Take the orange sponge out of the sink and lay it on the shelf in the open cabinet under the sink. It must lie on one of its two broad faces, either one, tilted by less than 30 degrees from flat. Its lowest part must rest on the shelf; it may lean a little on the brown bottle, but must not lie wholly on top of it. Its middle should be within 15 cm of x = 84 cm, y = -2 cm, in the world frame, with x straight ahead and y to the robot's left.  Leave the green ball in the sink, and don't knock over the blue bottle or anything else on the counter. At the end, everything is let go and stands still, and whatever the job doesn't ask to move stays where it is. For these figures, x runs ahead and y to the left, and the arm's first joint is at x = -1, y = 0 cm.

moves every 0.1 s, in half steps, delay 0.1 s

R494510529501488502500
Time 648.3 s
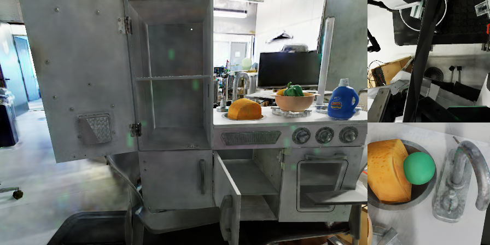C515 R582476313525597495408522469084e618397210

R486518556501476502500
R482524579501468502500
R481528594501462502500
R481530604502460503500
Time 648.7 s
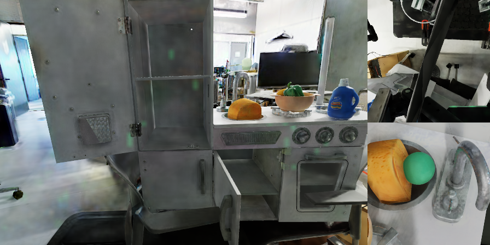C515 R580478319524597498411521460084e617396213

R480526600502462503500
R479524601502460503500
R477522602502458503500
R479520595504460502500
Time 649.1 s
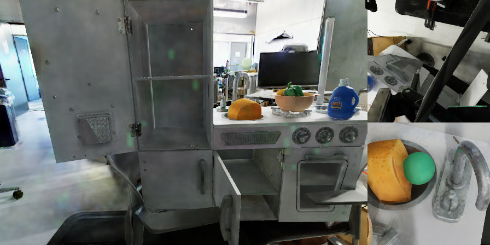C515 R577484333522597504421520442084e614394224

R479522598504458502500
R477522599504456502500
R479520591503460500500
R478520594503460500500
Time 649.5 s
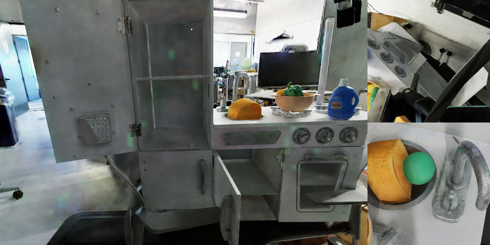C515 R575487344520598508432520429084e612394233

R476522601504458502500
R477518592504462502500
R478520597504460502500
R477522599504456502500
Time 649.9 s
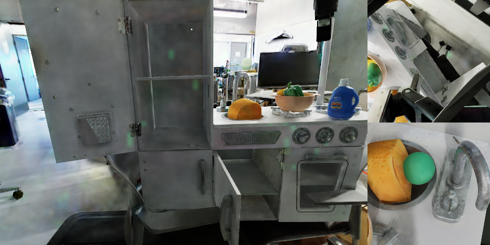C515 R572491355517598512446519418084e609395242

R480518593504460502500
R479520595504460502500
R477522599505458504500
R479518591505462504500
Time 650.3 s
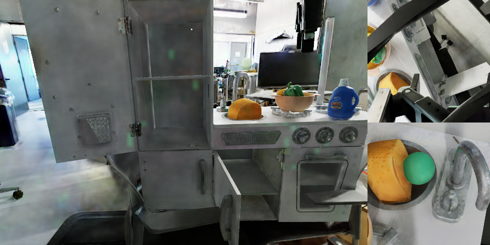C515 R569495367513598515463519409084e607397251

R479522595503460505500
R477522599503458505500
R478520594505462507500
R477522599505462507500
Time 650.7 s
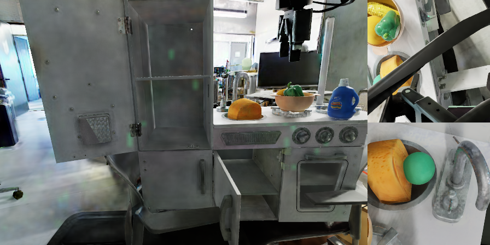C515 R566499378509598519482520404084e604400260

R474522602505460507500
R473520597503462508500
R471522601503462508500
R470522602503462508500
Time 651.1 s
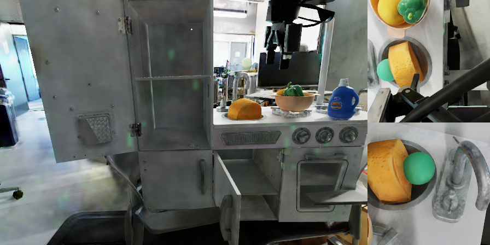C515 R564503390504598520500520402084e603405269

R470520600505462507500
R475514579505472507500
R477510571505476507500
R478506562505480507500
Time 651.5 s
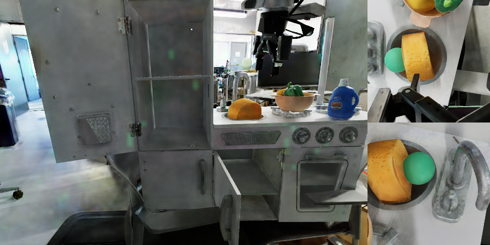C515 R562507401500598521515520403084e602411279

R479504557505480507500
R481502553503482508500
R484502546502484506500
R486500539502488506500
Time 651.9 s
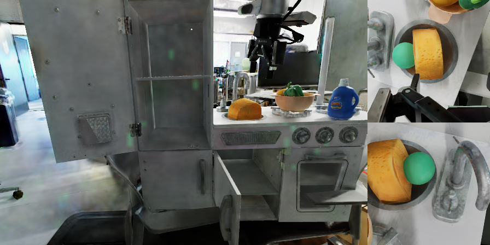C515 R560508407497598522523522405084e601415284

R487500534501488504500
R488500531501490504500
R488498528501490504500
R490498524501490504500
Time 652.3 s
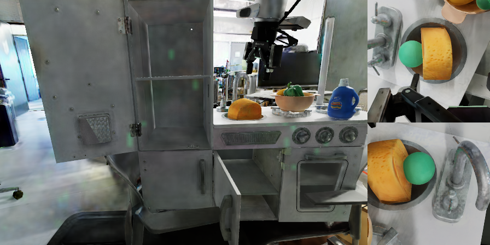C515 R559510411495597522527523407084e601418287

R491496519499492506500
R492494513498494504500
R494492509
R495492506
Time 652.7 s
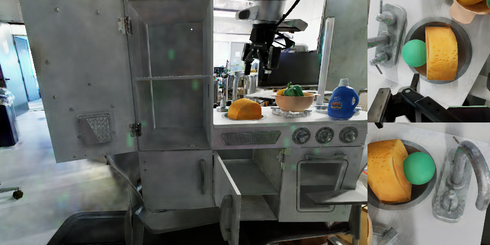C515 R559510413494597523530523407084e601419288

R495492503
R495492503
R498494504
R500496503
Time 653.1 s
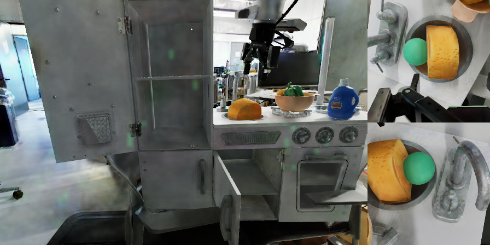C515 R558510413494597522530523408084e601420289

hold
hold
hold
hold
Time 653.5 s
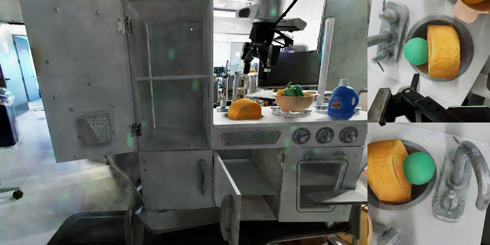C515 R558509414493597522531523408084e601420289

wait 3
R498528504503498500500
R495558511
R494562512
R491576519506496501500
R491576521506496501500
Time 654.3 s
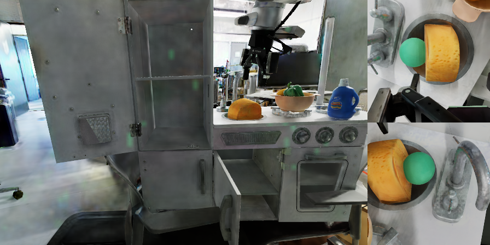C515 R557516414492598520531522408084e601423291

R493560522507496500500
R495554523507496500500
R494544526507498500500
R496538525507498500500
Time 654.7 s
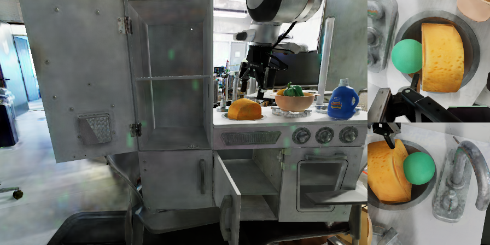C515 R556527415491598520533521408084e600427295

R497526524507498500500
R496522522509498499500
R498520521509498499500
R499520520508500497500
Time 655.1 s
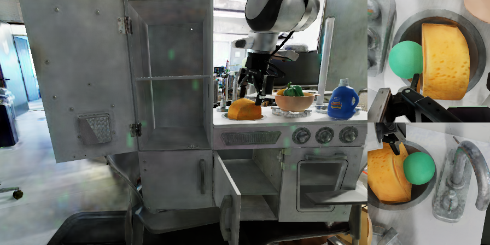C515 R556530416491598520533522408084e600430297

R499520520508500497500
R499520520508500497500
R499520520508500497500
R498518518508500497500
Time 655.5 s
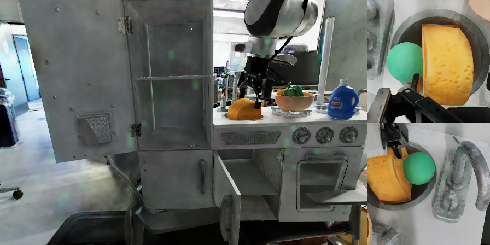C515 R556533417491598519533521408084e600431298

R498512518508498497460
R500506517508498497460
R499502516508498497460
R500500514508500497460
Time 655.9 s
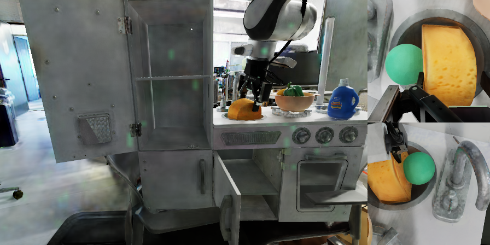C515 R555535417490598519533521408067e599433299

R499500513508500497460
R500502510508498497460
R500504507506500498460
R499504506503500498460
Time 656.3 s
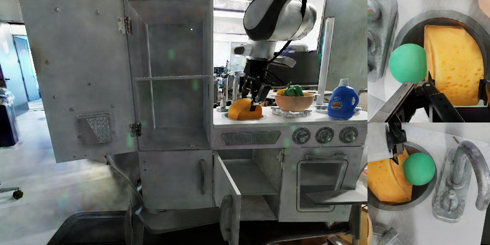C515 R556535419491597521534523409047e599433299

R500502500502502499460
hold
hold
hold
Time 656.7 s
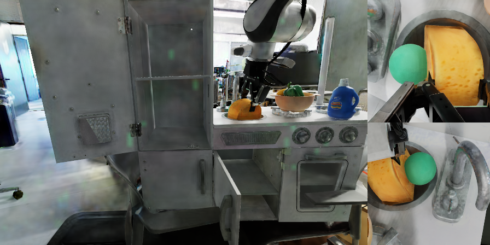C515 R555535419491597522534524409047e599433299

hold
hold
hold
hold
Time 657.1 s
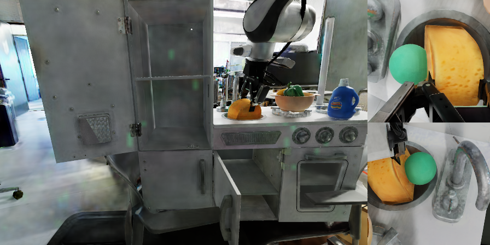C515 R555535419491597523533524409047e599433299

hold
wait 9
R499472488
R499446481
R489418471
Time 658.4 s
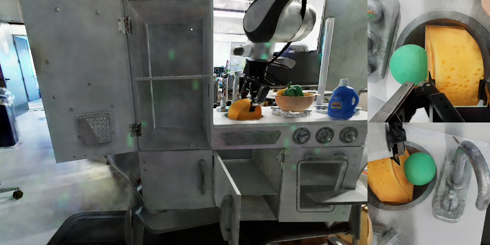C515 R555535419492597523533524409047e599432298

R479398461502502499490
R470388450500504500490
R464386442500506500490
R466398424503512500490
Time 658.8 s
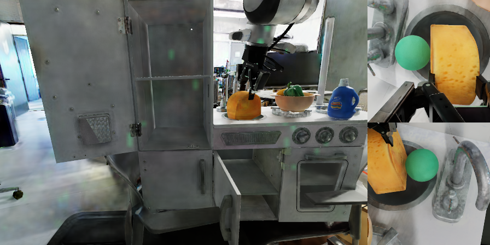C515 R552522416492596525532527409043e599425293

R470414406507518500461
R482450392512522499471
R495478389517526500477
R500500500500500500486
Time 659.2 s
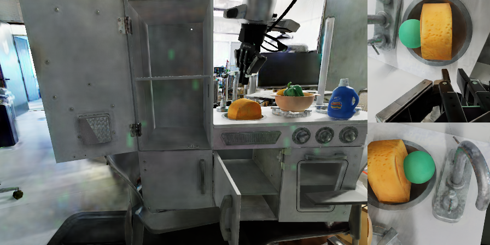C515 R547511405494595530524530408009e598415283

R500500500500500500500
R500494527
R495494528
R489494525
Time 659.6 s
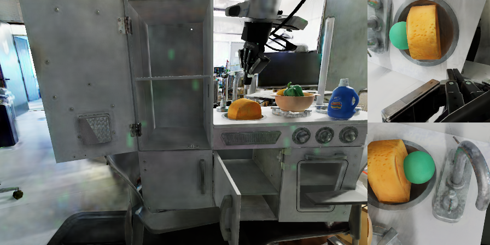C515 R548511400496595531520532407000e598411278

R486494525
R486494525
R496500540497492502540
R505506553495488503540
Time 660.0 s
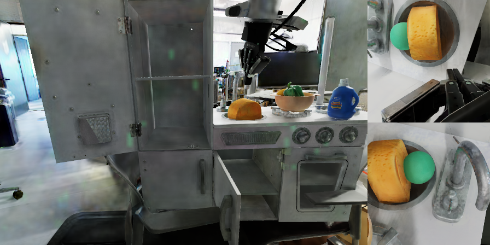C515 R548511400496595532521532407001e598412279

R515510563493486505540
R519512568493486505540
R516514567493486505540
R512514565493484505540
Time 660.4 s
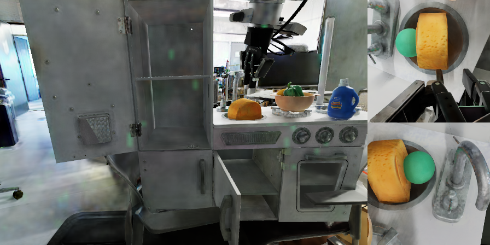C515 R553514407494595529526530408032e599416284

R505522563493486505540
R504530561493486505539
R495542555493490505530
R490552549496492505521
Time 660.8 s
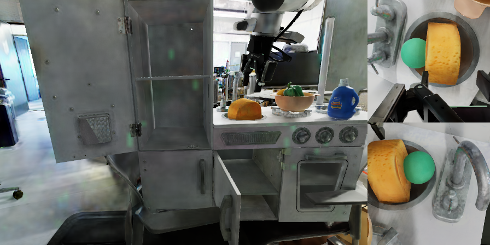C515 R556519414493596526531527409067e601422290

R483554542496494505513
R480550534499496506500
R480540531499498506500
R482520527502498506500
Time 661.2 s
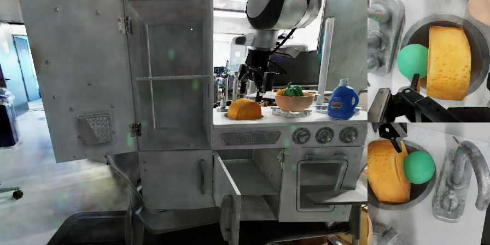C515 R556529418492597523533524409084e600429296

R485512528503498505500
R484508526503498505500
R484506526503498505500
R484508526505498504500
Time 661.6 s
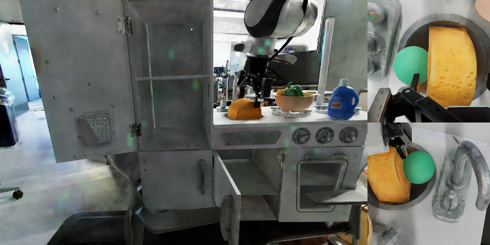C515 R556532419492597523532524408084e600432298

R486510525505496504500
R486510525505496504500
R486510525505498504500
R485502523505498504460
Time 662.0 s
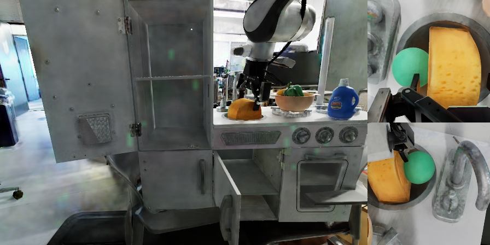C515 R556535420492597522533524409084e599434299

R486496522505498504460
R486492522505498504460
R487490519505498504460
R487490519505498504460
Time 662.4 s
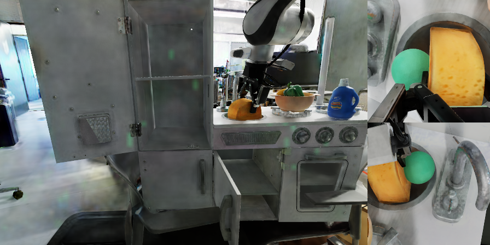C515 R555536420492597522532524408058e599435300

R487490516505498504460
R489494515504498502460
R493498510504498502460
R497498507501498502460
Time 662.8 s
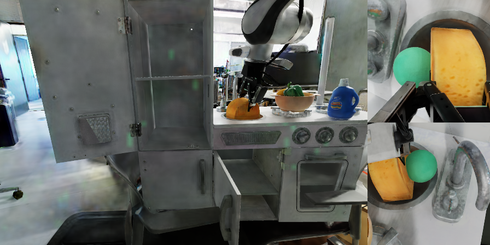C515 R554535422491597524533526409045e599436300

R499500506
R500498503
hold
hold
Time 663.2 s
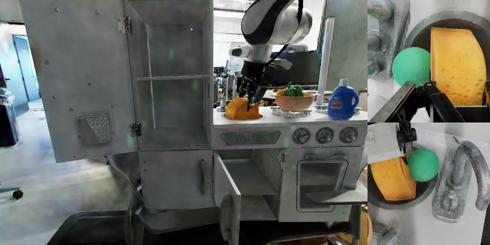C515 R554535423490596524533526409045e599436301

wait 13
R503492490
R506482484
R507472478
R509464471
R510468469
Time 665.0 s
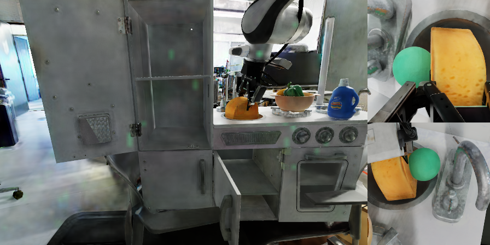C515 R553534423489596525533527410045e599436300

R511474470
R512482472
R511488475
R511492477
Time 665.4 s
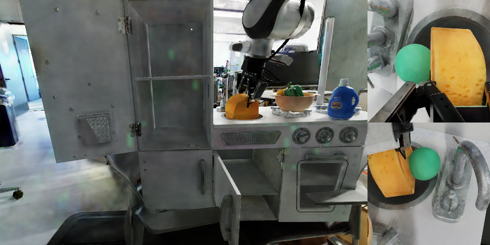C515 R553532422489596525533527410045e600434299

R512492479
R509490481
R507492485
R503496490
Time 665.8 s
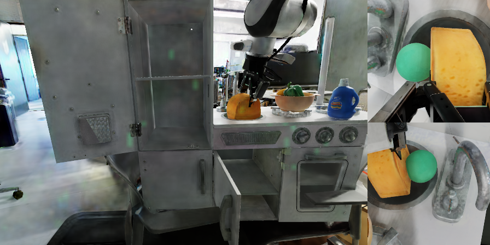C515 R554531420490596524534526410045e600432298

hold
hold
R498502504
R497502507
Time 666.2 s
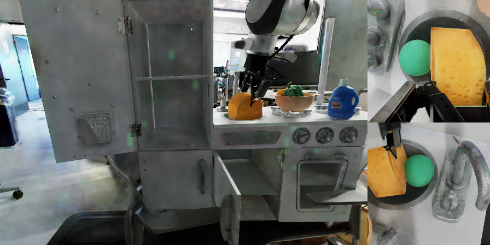C515 R555530418490597524534526410045e601430297

R497502507
R497500507
R499500508
R499500508
R499500508
R499500508
R493474497504504499490
R488448486506508498490
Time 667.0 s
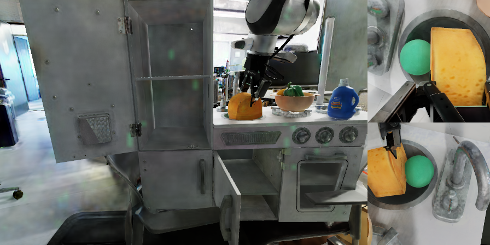C515 R555530419490597524533526409045e600429297

R476420473506510498490
R467402457506508498490
R466400431507510495490
R471406410507514495490
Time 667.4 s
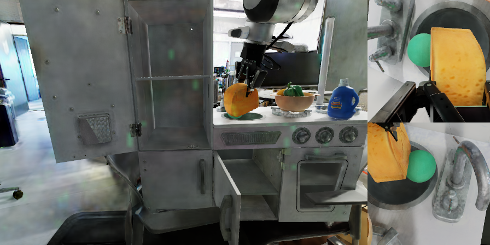C515 R550520418489595528529530409045e600426293

R486442390508520494490
R503474380513524494490
R515500376515526494490
R521516375518528494490
